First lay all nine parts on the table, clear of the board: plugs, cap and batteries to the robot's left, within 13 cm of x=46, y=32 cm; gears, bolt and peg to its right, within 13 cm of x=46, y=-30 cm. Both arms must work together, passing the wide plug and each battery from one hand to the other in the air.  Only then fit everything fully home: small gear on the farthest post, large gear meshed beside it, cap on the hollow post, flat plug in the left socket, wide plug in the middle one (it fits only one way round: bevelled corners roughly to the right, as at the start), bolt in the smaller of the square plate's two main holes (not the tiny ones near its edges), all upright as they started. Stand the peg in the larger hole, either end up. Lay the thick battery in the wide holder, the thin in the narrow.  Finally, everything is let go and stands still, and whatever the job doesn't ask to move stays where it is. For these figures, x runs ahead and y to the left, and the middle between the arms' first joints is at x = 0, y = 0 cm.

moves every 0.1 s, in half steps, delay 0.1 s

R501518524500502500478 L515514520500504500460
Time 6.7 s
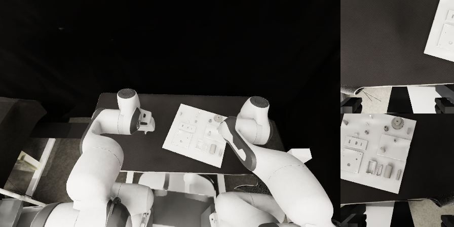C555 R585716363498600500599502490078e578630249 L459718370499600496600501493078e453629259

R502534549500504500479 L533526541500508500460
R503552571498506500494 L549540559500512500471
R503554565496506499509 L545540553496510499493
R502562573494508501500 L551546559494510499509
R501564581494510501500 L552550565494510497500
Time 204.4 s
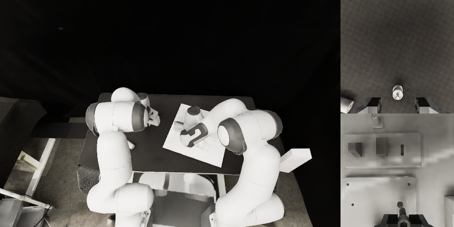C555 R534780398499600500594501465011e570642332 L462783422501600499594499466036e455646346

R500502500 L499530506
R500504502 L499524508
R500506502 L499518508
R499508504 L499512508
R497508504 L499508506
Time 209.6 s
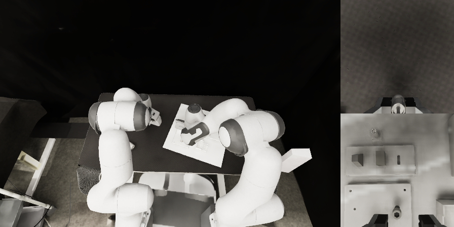C555 R538774400502600502593499464032e571639329 L466783425501600501594499466012e457647348

R581478499495496505500 L589448496
R587488500495496505500 L593458496
R559496498495496505500 L567468495
R559498500497496506500 L565472495
R561498500497496506500 L567474497
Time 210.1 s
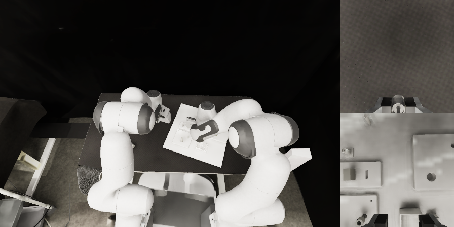C555 R555771400502600500593498464032e577636325 L482777426501600501594499466012e462645345

R572498502499496506500 L579472499
R558498504499496506500 L565476499
R564498505499498506500 L571478499
R568500507501496506500 L574482502
R580502507501496506500 L584484503
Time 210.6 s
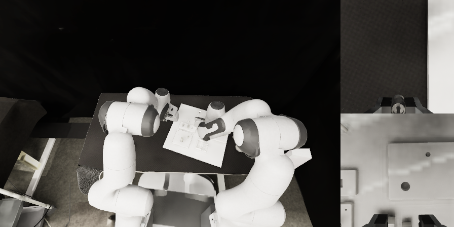C555 R567771400502600499593498464032e582635324 L495774427501600501594499466012e467645344

R562502506501496504500 L566488503
R568504507 L572494504
R569504509501496504500 L576496506
R579506511503496506500 L586498507
R563506511503496506500 L570498505
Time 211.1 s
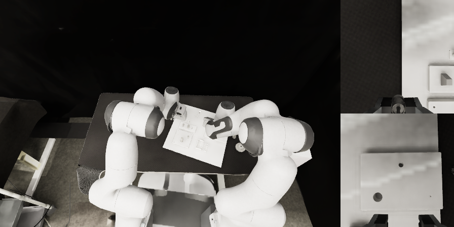C555 R582771400502600499594497465032e586635323 L508772428501600501594499466012e472647344

R569508511503496506500 L574500506
R571512514503496504500 L578502508
R580516517503496506500 L587502510
R562516518503498506500 L570502507
R564522521503498506500 L572510506
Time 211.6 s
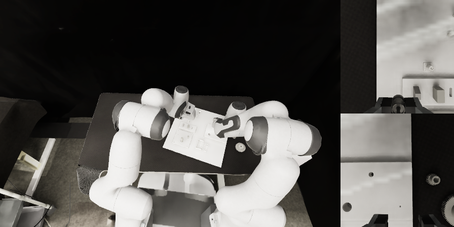C555 R596771399502600498594497465032e590635322 L522772429501600501594499466012e477650346

R561526524503496506500 L566516507
R559532528503496506500 L564518507
R557536530503496506500 L560518506
R546538530503496506500 L552514505
R532546531503496506500 L534514503
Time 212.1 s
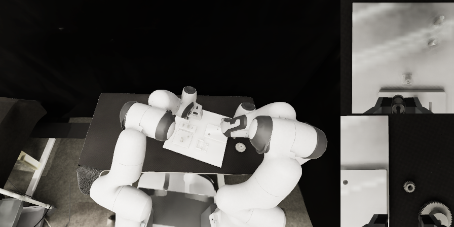C555 R607772398503600499594497465032e594636322 L532775430501600501594499466012e481655348

R522550531503496506500 L520514501
R514550530501496506500 L510514499
R512550530501496506500 L506514497
R512548530503496506500 L506512499
R514548528503496504500 L508512499
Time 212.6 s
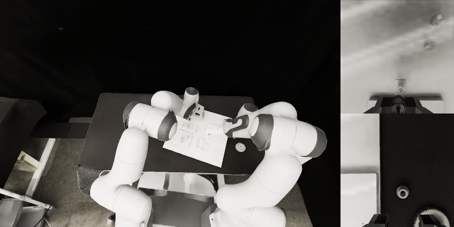C555 R610776399502600498594498465032e596638325 L534779430501600500594499466012e483658350

R514548528503496504500e514536544 L508512499
R513542526503496504500 L508508499
R508536527503496504500 L508504501
R502532529503496504500 L508500501
R498528528501496504500 L508498501
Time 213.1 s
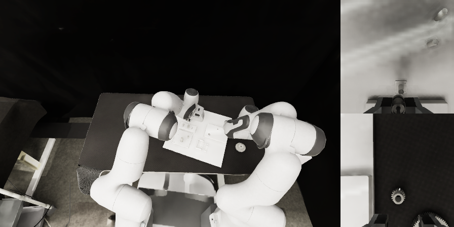C555 R612778399502600499593498465032e597640327 L534780430501600499594499467012e483659350

R498528528501496504500 L508498501
R498528528501496504500 L508498499
R499528524 L508498499
R500524516 L506498499
R501518506
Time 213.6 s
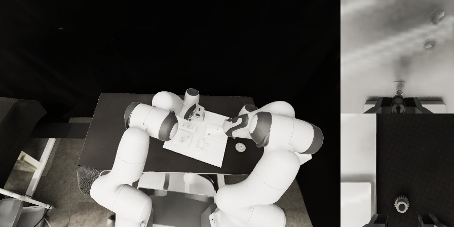C555 R611781402500600500594500466032e598641329 L535780430500600500594500466012e484659350

R502508500
L496500499
R499490496 L496500499
R498488498
R499488496
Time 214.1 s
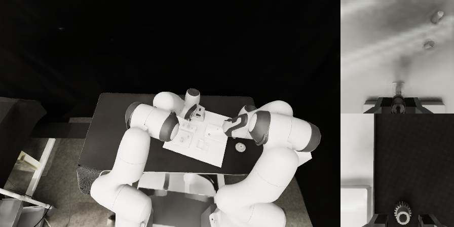C555 R612783403500600499594500466032e598643332 L535780430500600500594500466012e485659350

R499488496
R499490496
R499490496
R497490496
R497492494
R497494492
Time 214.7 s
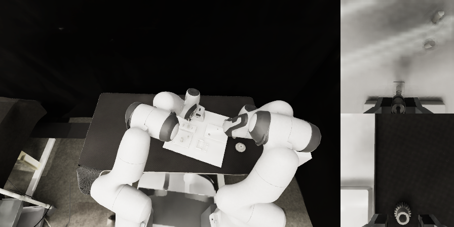C555 R612782403500600500594500466032e598643331 L535780430500600500594500466012e485659350

R495498491
R495500491
R497500496
hold
hold
